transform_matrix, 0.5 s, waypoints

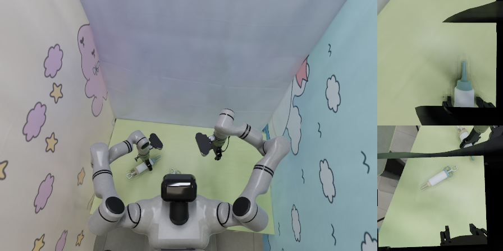R 307 -169 281, 0 0 -100, 95 31 0, 51. L 333 201 24, -3 4 -100, -81 -59 0, 62. Camera -95 -13 1316, 47 -2 -88, -1 -100 2
right matrix: -0.307 0.952 0.001 0.307 0.952 0.307 -0.001 -0.169 -0.001 0.000 -1.000 0.281; gripper: 0.051
left matrix: 0.588 -0.808 -0.029 0.333 -0.807 -0.589 0.044 0.201 -0.053 -0.002 -0.999 0.024; gripper: 0.062

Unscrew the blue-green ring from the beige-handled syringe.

right matrix: -0.308 0.951 -0.001 0.308 0.951 0.308 -0.002 -0.168 -0.001 -0.001 -1.000 0.281; gripper: 0.042
left matrix: 0.591 -0.806 -0.031 0.333 -0.805 -0.592 0.039 0.202 -0.050 0.002 -0.999 0.023; gripper: 0.006
